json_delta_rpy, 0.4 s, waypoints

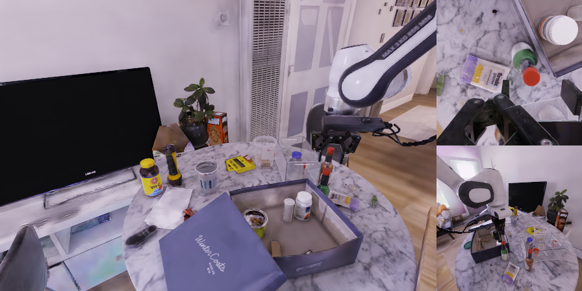R 432 -95 220, -1 0 -100, 87 49 -1, 61. Camera 249 586 600, 65 -61 -45, -70 -71 -5

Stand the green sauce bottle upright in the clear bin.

{"arm": {"position": {"x": 2.4, "y": -0.5, "z": -60.6}, "rotation": {"roll": -0.1, "pitch": -0.5, "yaw": 0.0}, "grip": 0.68}}
